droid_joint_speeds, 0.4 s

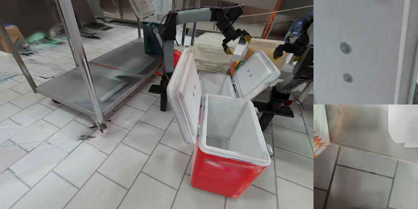R joints -11 50 68 -80 -7 -12, 179 -344 415, 49 3 -87, 6 -100 0, 93. L joints -69 88 94 -50 14 -78, 114 -70 472, 3 -73 -68, 4 -68 73, 84. Camera -887 128 776, 75 22 -62, 28 -96 1

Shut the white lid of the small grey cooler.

[0.68, 0.00, 0.02, -0.01, 0.26, 0.48, 0.00, 0.00, 0.00, 0.00, 0.00, 0.00, 0.00, 0.10]
